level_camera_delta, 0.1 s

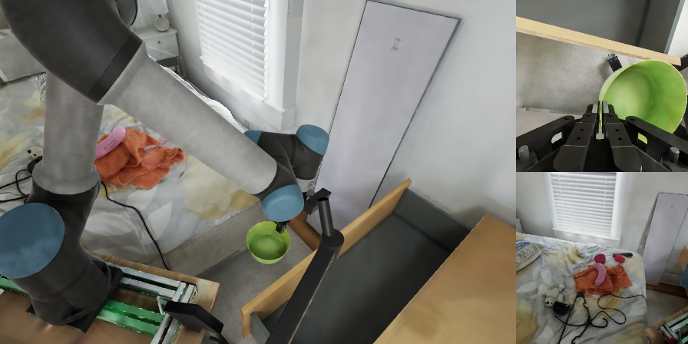R 66 629 471, -20 97 -13, -63 -23 -74, 3. Camera 752, 0 67 74, 100 0 0

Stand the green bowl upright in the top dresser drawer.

R586508409498513498497
